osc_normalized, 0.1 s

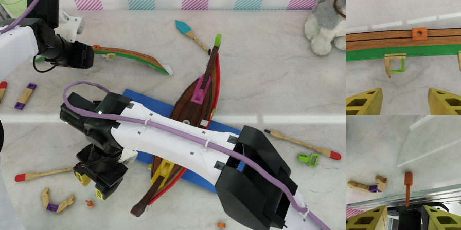R 169 193 69, -39 38 -84, -60 -80 -8, 33. L 518 280 71, 45 -11 -89, -16 -99 4, 44. Camera 12 2 714, 46 3 -89, 1 -100 -2

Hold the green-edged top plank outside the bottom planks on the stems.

[-0.004, 0.019, -0.029, -0.002, -0.002, 0.007, 0.27, -0.003, 0.001, -0.003, -0.004, 0.008, 0.000, 0.04]
